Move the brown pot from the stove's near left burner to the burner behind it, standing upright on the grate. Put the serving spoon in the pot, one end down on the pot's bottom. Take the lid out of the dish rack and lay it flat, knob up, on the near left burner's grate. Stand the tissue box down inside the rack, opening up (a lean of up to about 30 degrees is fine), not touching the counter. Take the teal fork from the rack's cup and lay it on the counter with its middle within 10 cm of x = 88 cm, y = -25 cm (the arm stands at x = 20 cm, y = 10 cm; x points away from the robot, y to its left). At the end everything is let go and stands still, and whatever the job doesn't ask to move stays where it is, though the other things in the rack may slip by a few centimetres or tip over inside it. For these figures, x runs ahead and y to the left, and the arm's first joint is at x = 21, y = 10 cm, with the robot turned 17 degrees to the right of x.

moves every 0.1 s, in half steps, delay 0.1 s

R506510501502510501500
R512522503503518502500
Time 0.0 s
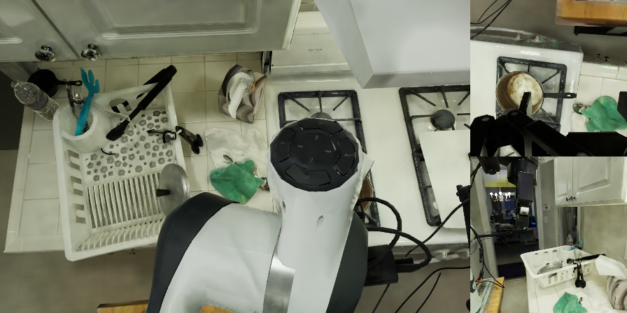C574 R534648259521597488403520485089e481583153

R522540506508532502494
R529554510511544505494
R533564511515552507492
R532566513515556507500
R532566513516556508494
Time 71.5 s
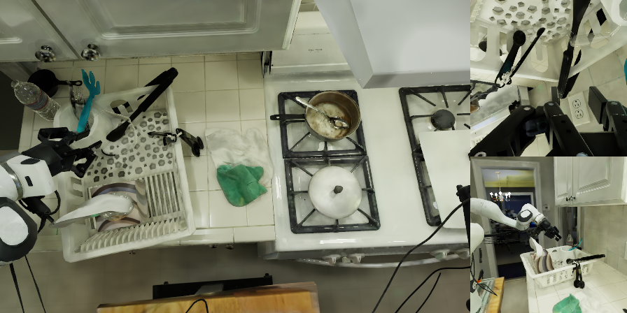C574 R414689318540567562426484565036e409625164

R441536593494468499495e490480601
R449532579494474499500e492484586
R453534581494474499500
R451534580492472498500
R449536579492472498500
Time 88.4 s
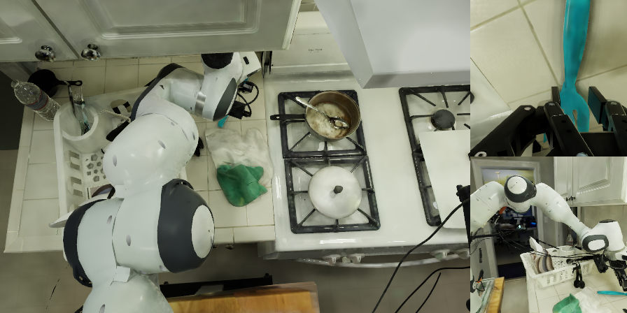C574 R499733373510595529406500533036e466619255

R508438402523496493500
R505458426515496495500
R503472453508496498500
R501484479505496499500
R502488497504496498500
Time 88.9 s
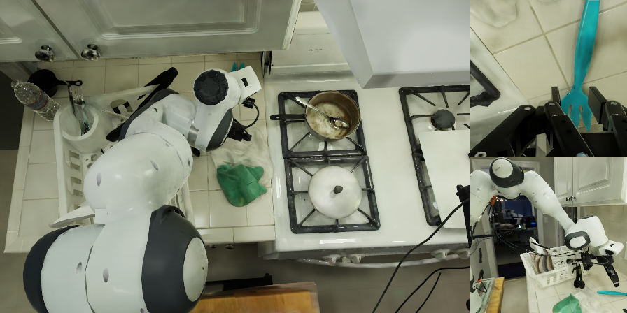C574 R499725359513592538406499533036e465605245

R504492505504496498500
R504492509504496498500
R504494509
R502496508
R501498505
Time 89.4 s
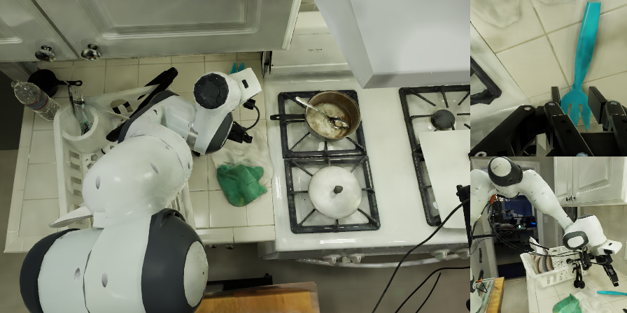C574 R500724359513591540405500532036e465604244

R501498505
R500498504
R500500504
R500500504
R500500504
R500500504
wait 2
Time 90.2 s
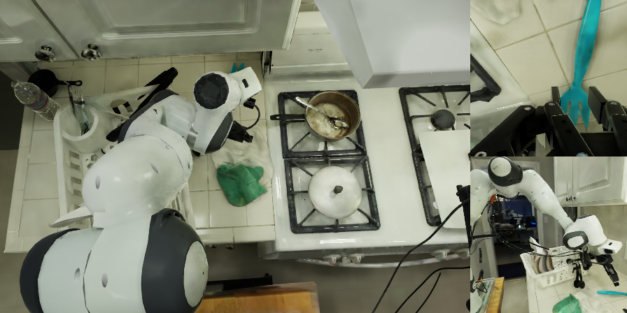C574 R500724360513591540405500532036e465604244

hold
hold
hold
hold
hold
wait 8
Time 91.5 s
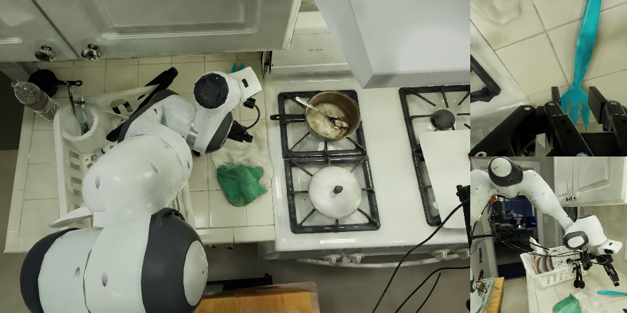C574 R500724360513591540405500532036e465604244

done
